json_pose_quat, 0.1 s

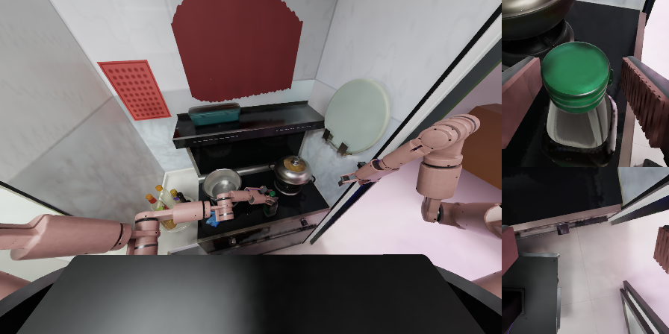R 436 -438 397, 30 0 -95, 4 -100 1, 81. L 496 -126 218, 39 -72 -58, -88 -47 -1, 52. Base. Camera 59 -1 903, 69 0 -72, 0 -100 0
{"right": {"position": [0.436, -0.438, 0.397], "rotation": [0.002, 0.988, 0.019, 0.152], "gripper": 0.081}, "left": {"position": [0.496, -0.126, 0.218], "rotation": [0.234, 0.761, -0.456, 0.396], "gripper": 0.052}, "base": [0.000, 0.000, 0.000]}

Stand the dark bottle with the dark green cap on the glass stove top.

{"left": {"rotation": [0.234, 0.762, -0.456, 0.396], "gripper": 0.059}}
